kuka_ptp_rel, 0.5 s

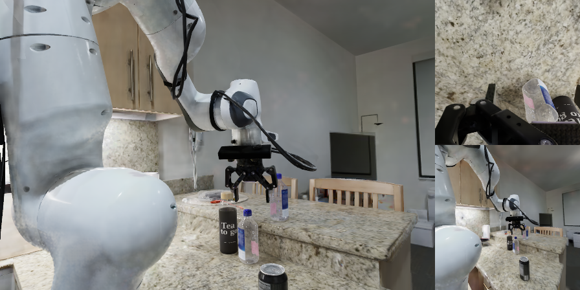R joints 10 -13 2 -138 3 134 -14, 488 111 125, 14 6 -99, -42 91 -1, 87. Camera -112 -338 274, 72 70 3, 70 -72 -3

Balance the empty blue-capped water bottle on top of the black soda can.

PTP_REL {A1 2.12, A2 10.63, A3 1.37, A4 13.30, A5 0.32, A6 -3.31, A7 -7.88}
GRIP(87.7)
